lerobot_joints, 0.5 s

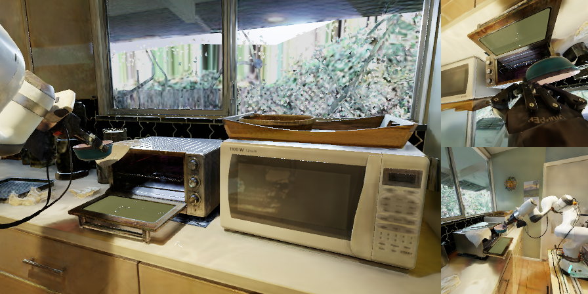R joints -96 53 123 -141 -98 123 90, 567 103 284, 79 -7 -61, 20 97 15, 9. Camera 27 -604 434, 86 47 -18, 48 -88 -1
{"j1.pos": -95.7, "j2.pos": 53.1, "j3.pos": 122.6, "j4.pos": -141.1, "j5.pos": -98.1, "j6.pos": 123.3, "j7.pos": 89.8, "grip.pos": 10}

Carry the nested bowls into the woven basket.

{"j1.pos": -98.1, "j2.pos": 55.3, "j3.pos": 121.9, "j4.pos": -132.8, "j5.pos": -95.5, "j6.pos": 122.2, "j7.pos": 79.4, "grip.pos": 0}
